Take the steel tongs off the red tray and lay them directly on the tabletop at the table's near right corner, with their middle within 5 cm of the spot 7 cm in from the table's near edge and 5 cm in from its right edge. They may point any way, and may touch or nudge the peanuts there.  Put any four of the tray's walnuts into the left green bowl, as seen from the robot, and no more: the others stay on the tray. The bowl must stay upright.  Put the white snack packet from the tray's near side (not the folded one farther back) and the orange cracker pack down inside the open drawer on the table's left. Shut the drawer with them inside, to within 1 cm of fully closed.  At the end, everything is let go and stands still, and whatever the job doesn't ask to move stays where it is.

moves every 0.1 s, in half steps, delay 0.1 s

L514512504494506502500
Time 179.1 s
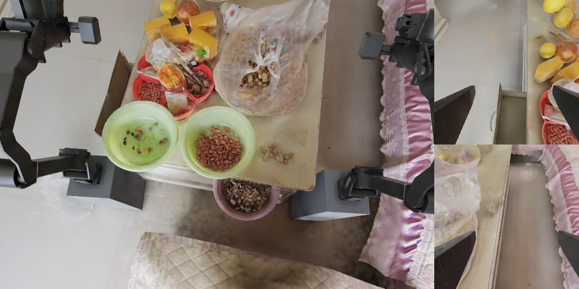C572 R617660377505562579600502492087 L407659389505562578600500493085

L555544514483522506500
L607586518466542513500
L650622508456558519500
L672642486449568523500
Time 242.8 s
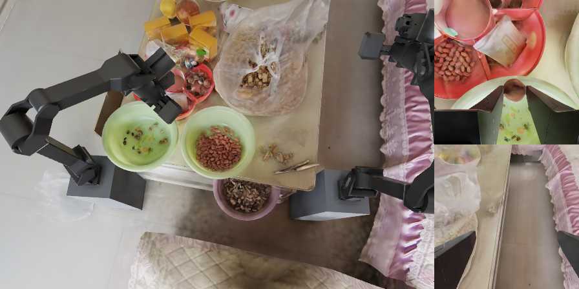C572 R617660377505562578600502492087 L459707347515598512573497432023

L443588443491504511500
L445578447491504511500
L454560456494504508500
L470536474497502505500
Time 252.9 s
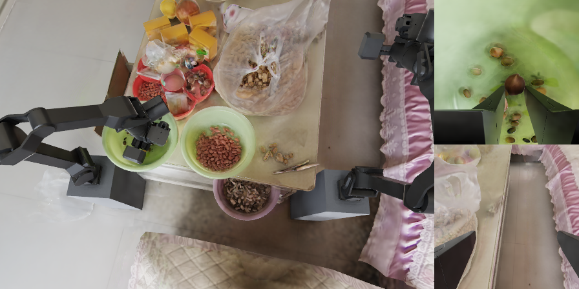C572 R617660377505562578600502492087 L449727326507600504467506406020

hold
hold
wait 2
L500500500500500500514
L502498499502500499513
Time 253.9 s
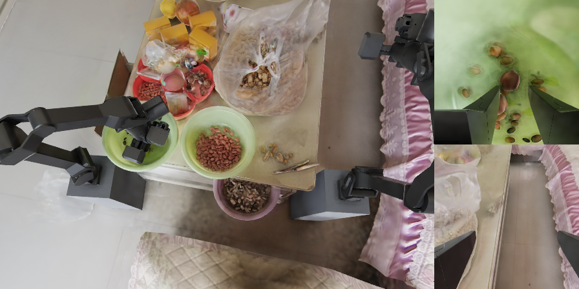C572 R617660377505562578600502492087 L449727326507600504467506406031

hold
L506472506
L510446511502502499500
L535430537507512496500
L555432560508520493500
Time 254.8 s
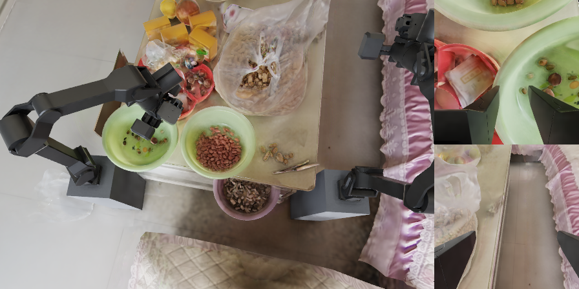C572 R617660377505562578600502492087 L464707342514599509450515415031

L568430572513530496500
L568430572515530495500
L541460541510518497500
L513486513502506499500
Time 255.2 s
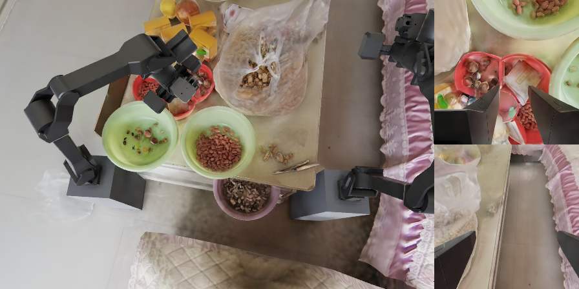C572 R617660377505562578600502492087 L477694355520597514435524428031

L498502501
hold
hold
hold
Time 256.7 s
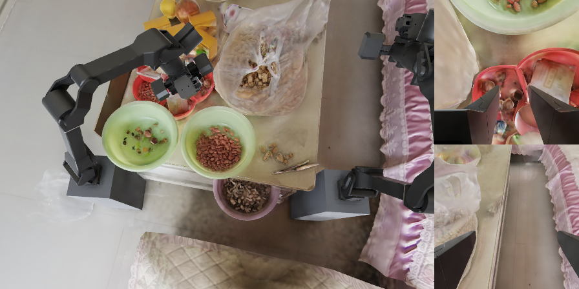C572 R617660377505562578600502492087 L484704362528596504412527461031

L517546526505548490500
L516544524506546487500
L514542523506542487500
L511540522506540487500
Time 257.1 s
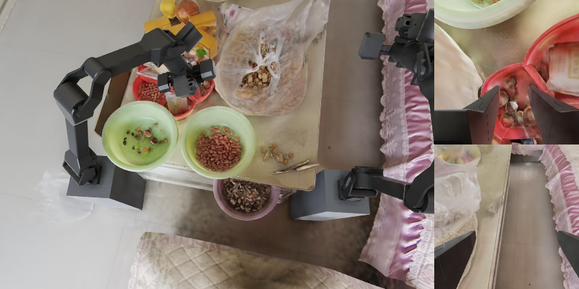C572 R617660377505562578600502492087 L487713367535593496407535491031

L511536520506536487500
L510530518509532489500
L507524515507526489500
L503518510506520492500
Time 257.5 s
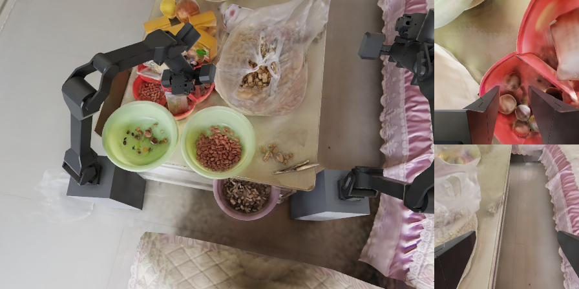C572 R617660377505562578600502492087 L489720371541591491411542514031

L502510506503512495500
L501504504
hold
hold
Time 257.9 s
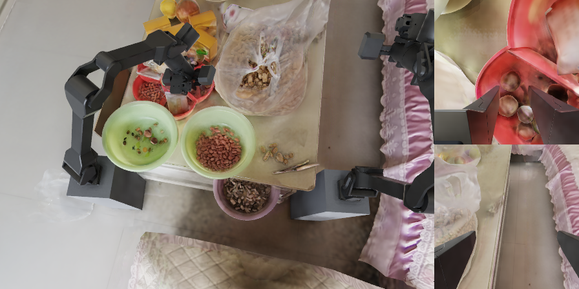C572 R617660377505562578600502492087 L489722372543589489413545521031

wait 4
L503502501500498500500
L505504503497496499500
L508506504497494499500
L508506504497494499500
L508504504499494496500
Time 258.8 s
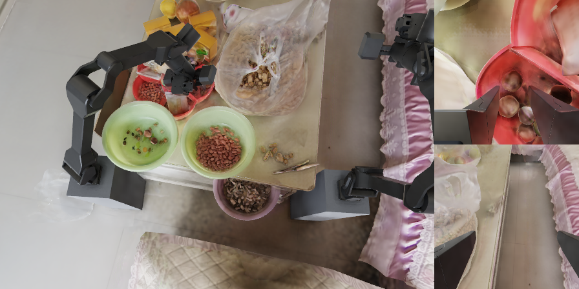C572 R617660377505562578600502492087 L490723373544589489413546519031

L505504503
L506508500
L506508498
L506508498
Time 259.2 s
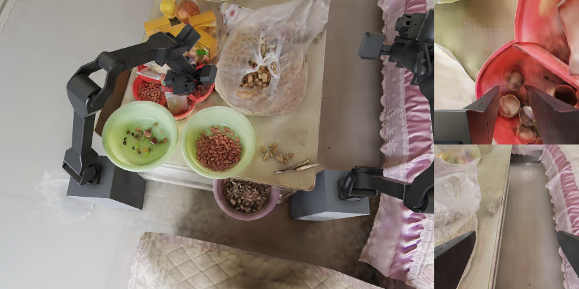C572 R617660377505562578600502492087 L491724373546588490413547517031

L504508499
L504510499
L504510499
L504510499
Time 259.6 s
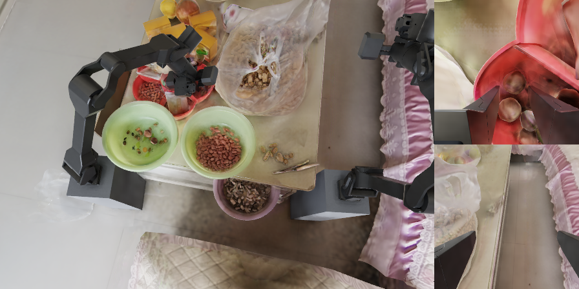C572 R617660377505562578600502492087 L492726373546588490413547517031

L504506499
L502504499
hold
hold
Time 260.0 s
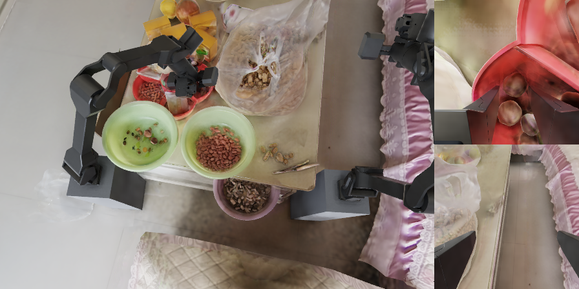C572 R617660377505562578600502492087 L492727373546588490413547517031

hold
L500502500498500501488
L500500500498500501488
L502498499500500500494
L502500499500500500495
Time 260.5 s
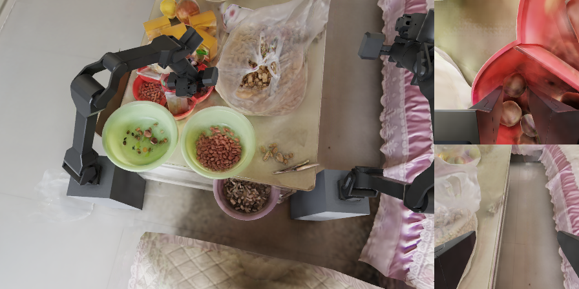C572 R617660377505562578600502492087 L493727373546588489413547516024

L500500500500500500495
L500498500500500500495
L499500498500500500505
hold
L490478503
L481454506
L467434496502492506500
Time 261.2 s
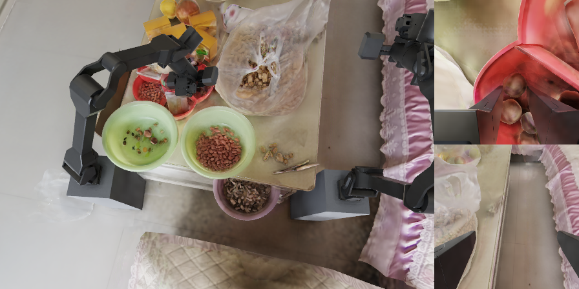C572 R617660377505562578600502492087 L492724373546588489413547516024

L456432476504486511500
L449438454506478517500
L443444443506472519500
L441446435509468520500
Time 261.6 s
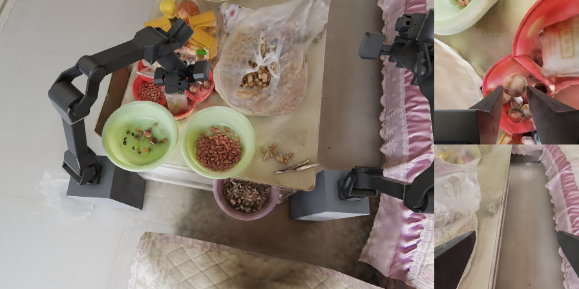C572 R617660377505562578600502492087 L483711368539592497408539508024

L441446435511468520500
L439444436513468519500
L437442436514468518500
L462466462510480511500
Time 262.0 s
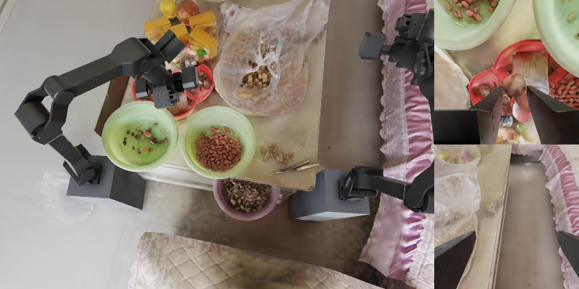C572 R617660377505562578600502492087 L471699355525596512404526490024

L487488487503494503500
hold
hold
hold
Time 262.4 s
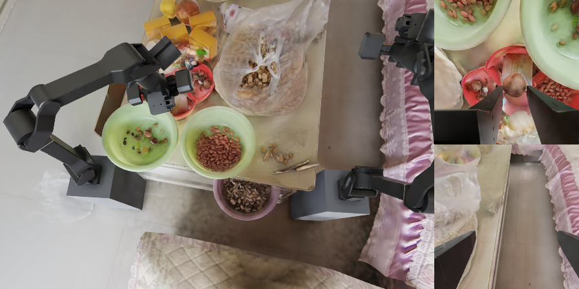C572 R617660377505562578600502492087 L468696351521596516404523485024

hold
L496506499498496501500
L483518493496490501500
L465536484492480502500
L450552474489470504500
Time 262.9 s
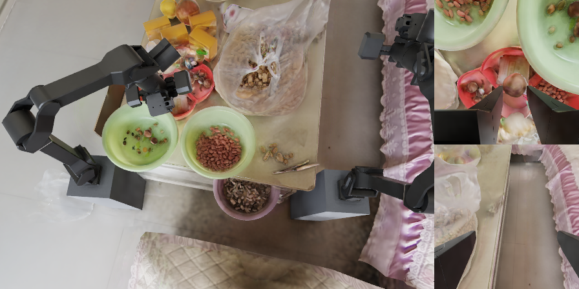C572 R617660377505562578600502492087 L466699350520597515405522480024

L437566468487462504500
L429572462487458506500
L425574457487456506500
L424574453487458506500
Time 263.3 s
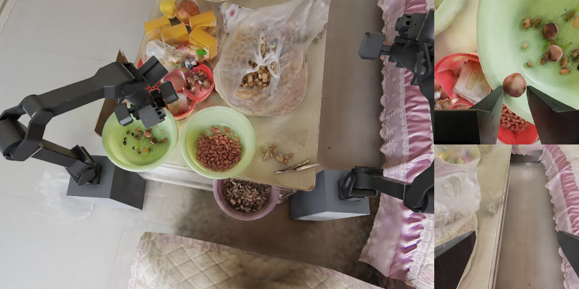C572 R617660377505562578600502492087 L453711343513599511413516454024

L428570454487460506500
L438560457489464506500
L453546465493472504500
L470528478496484501500
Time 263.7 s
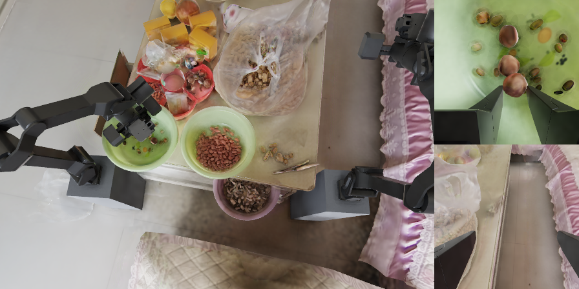C572 R617660377505562578600502492087 L439724335506600506427509432024

L489512491500494500500
hold
hold
hold
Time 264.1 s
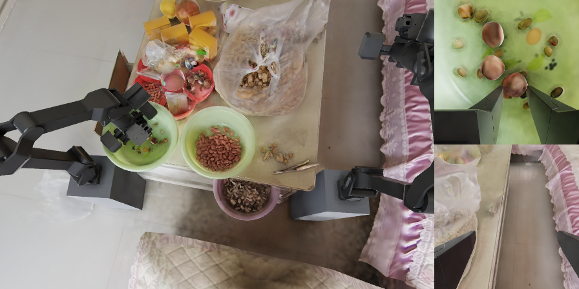C572 R617660377505562578600502492087 L437727333506600505431508429024

hold
L500498500500500500514
L498498501500500500507
L501500502
L500500500500500500494
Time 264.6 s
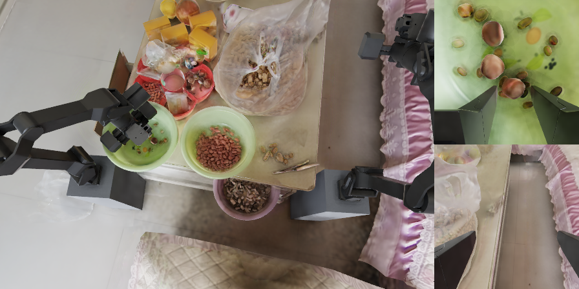C572 R617660377505562578600502492087 L437727333506600505431508428031

L500500500500500500506
hold
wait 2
L506474504
L512446511500496500500
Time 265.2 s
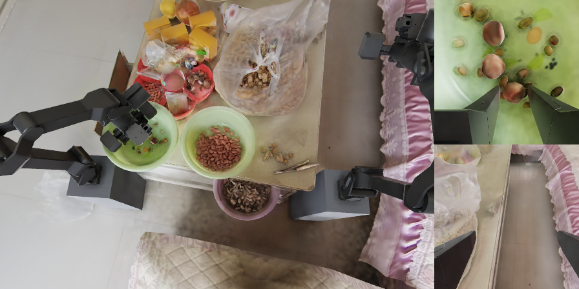C572 R617660377505562578600502492087 L437726333506600506431508428031

L537430536503490495500
L556432555506484492500
L569432568507482489500
L569430568505482490500
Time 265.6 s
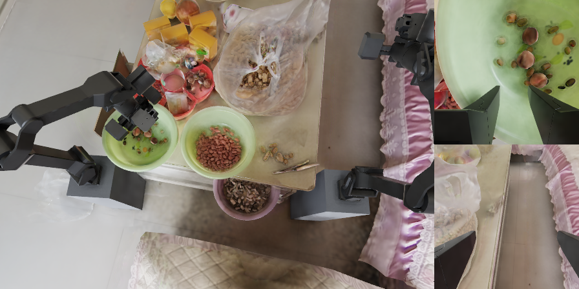C572 R617660377505562578600502492087 L445713341509599509437513424031

L569430570505482490500
L569432570507482489500
L571432569504482488500
L570430567504484488500
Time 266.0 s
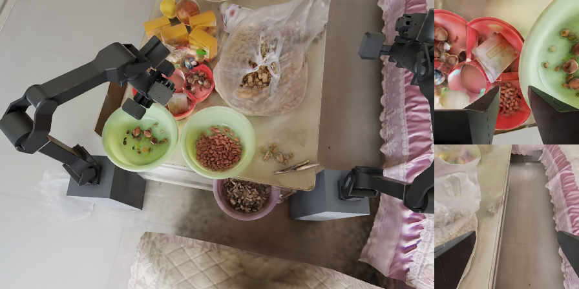C572 R617660377505562578600502492087 L460700355515598514448520417031

L541458541504490492500
L513486513
hold
hold
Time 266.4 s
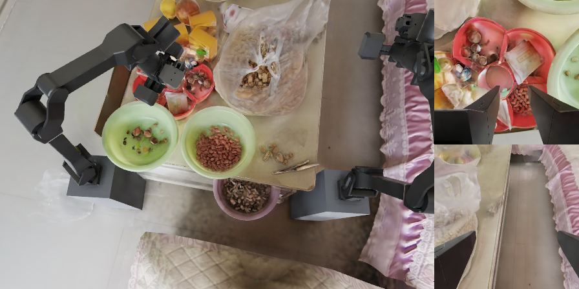C572 R617660377505562578600502492087 L467693362518597517454524414031

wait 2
L504504505
L513516515504500499500
L528530527507498496500
L540544538511498494500
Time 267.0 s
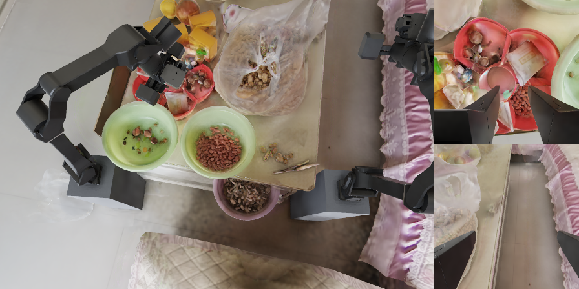C572 R617660377505562578600502492087 L468695364519596518454525415031

L547556546515498493500
L552564548516498491500
L552568548518496490500
L548568543516496491500
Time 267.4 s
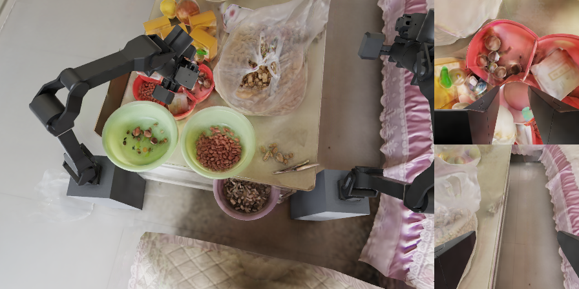C572 R617660377505562578600502492087 L478706372524593528457536417031

L542564539516498491500
L538558532513498489500
L531550524511498490500
L520536517510498492500
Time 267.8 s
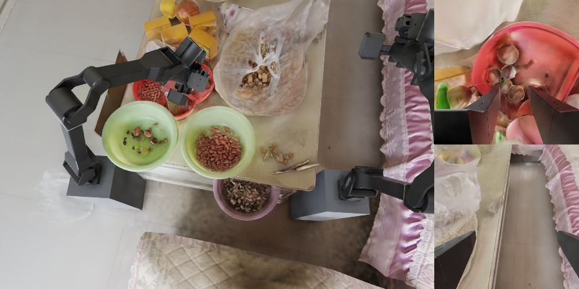C572 R617660377505562578600502492087 L486719380530588538461547421031

L511522509507498496500
L506508504
hold
hold
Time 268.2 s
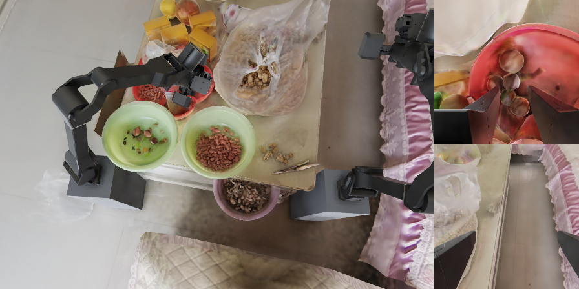C572 R617660377505562578600502492087 L488723381532585542463552423031

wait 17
L501502502
L503506503499500503500
L502508506
L502508506
L502508506
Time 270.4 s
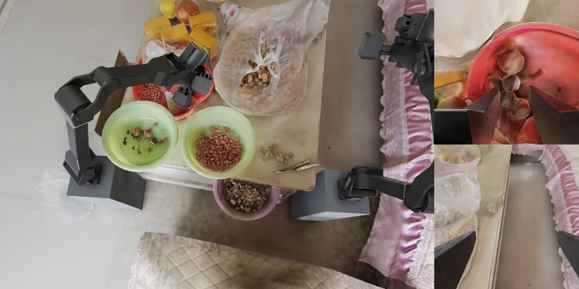C572 R617660377505562578600502492087 L488724382531586541463551422031

L502508506499500503500
L502506506
L502506506
L502506506
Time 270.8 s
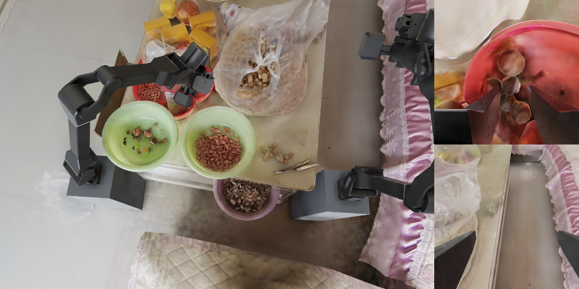C572 R617660377505562578600502492087 L489726383530586541463550422031

L504506505
L502508506499500503500
L501506504
hold
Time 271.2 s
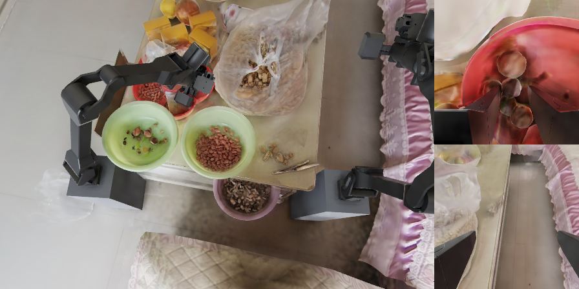C572 R617660377505562578600502492087 L489727383529587540462549421031

hold
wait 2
L500498500502500499485
L500498500500500500485
L500500500500500500495
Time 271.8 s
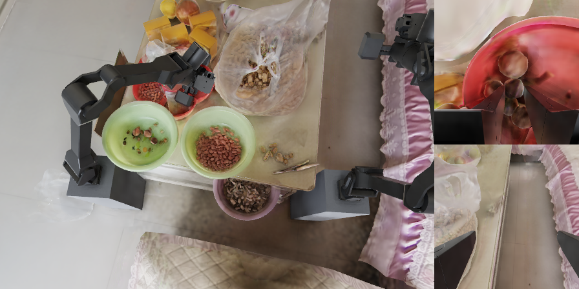C572 R617660377505562578600502492087 L489727384529587540462549422020

hold
hold
hold
L499502498500500500507
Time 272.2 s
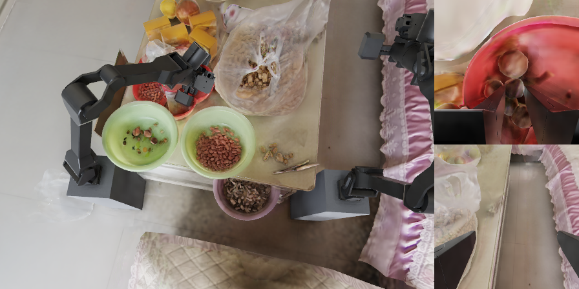C572 R617660377505562578600502492087 L489727384529587540462549422019

hold
L491480486
L481460475
L467440458497506503500
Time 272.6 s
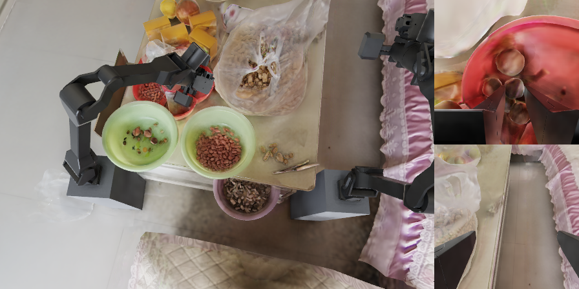C572 R617660377505562578600502492087 L488725382529587540462549422019

L459430446496512508500
L450432437494522513500
L446438431491528518500
L443442430487532519500
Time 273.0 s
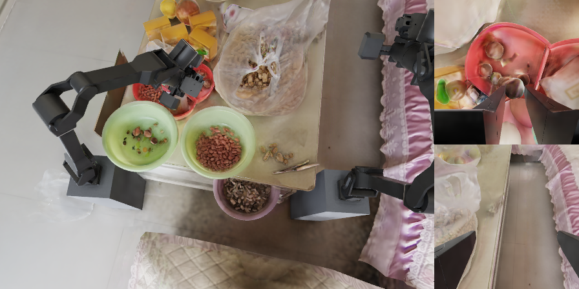C572 R617660377505562578600502492087 L479712371527590534451543424019

L442440431487532517500
L442440433488532514500
L442440433488532514500
L468462460494520508500
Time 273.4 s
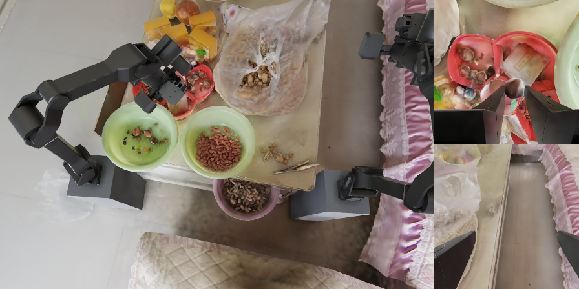C572 R617660377505562578600502492087 L467700358521596520431529434019

L491484486499508503500
L503500501
hold
hold
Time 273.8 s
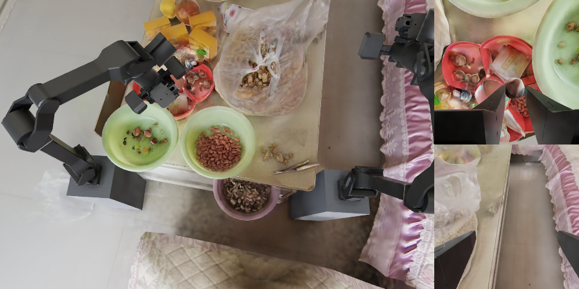C572 R617660377505562578600502492087 L464697354520597516426526438019

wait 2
L496504495
L490516482499508503500
L478536465498518507500
L469552449497526511500
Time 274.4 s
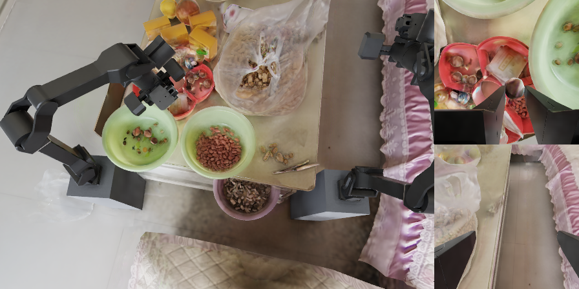C572 R617660377505562578600502492087 L463699352519597516424525440019

L460564437498530513500
L452572430496534514500
L445576428496536514500
L439576429496536512500
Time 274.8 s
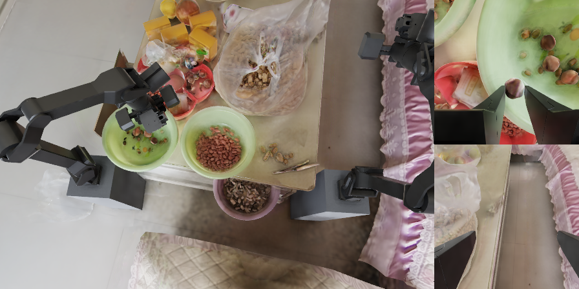C572 R617660377505562578600502492087 L454712339513599510411516458019

L441570435497532511500
L447560442497528509500
L457546457496522508500
L472530473497514505500
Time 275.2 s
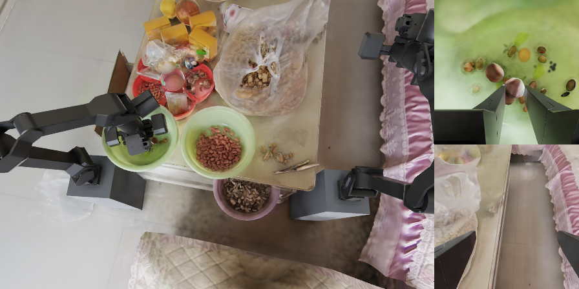C572 R617660377505562578600502492087 L443725327508600505403509478019

L489512491501506502500
L497502497
hold
hold
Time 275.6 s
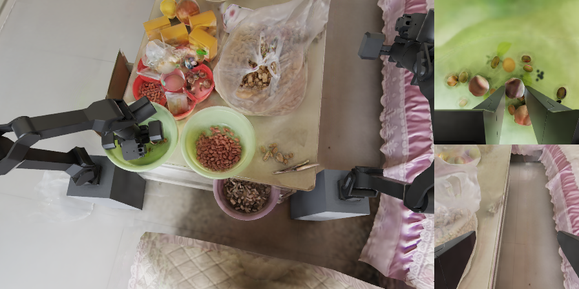C572 R617660377505562578600502492087 L441727325507600504402508483019

hold
hold
L500500500500500500540
L500500500500500500540
L500500500500500500540
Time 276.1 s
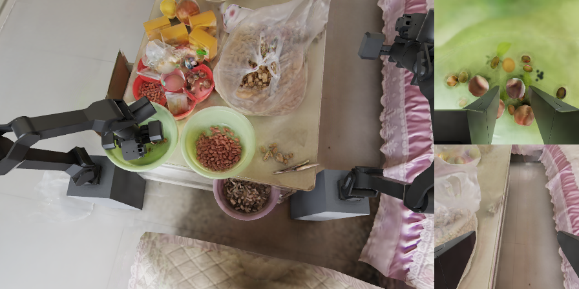C572 R617660377505562578600502492087 L441727325507600504402508483042

L500500500500500500526
L500500500500500500511
hold
hold
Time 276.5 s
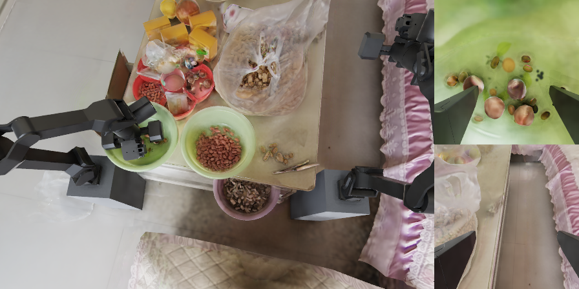C572 R617660377505562578600502492087 L441727325507600504402508483078

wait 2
L503476503
L507452508500498500500
L529438531503492495500
L548438551504488492500
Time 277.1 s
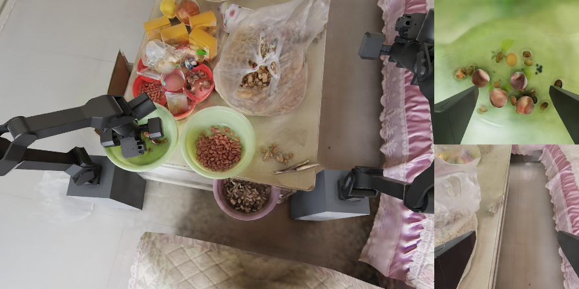C572 R617660377505562578600502492087 L442721326507600505402508481078

L560434567507488489500
L559436565507490489500
L562436566507492489500
L560438567507492489500
